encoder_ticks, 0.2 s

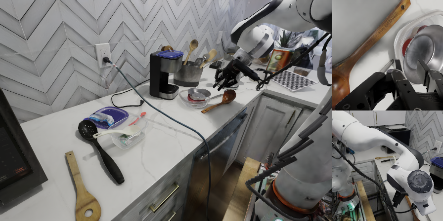R joints -27 -1 -25 -124 35 123 -16, 414 -367 115, 41 25 -88, 73 48 48, 29. Camera 157 495 478, 48 -70 -53, -80 -59 5
1738,2035,1765,632,2449,3442,1870,29

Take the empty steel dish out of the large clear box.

1730,2066,1757,673,2467,3407,1866,29
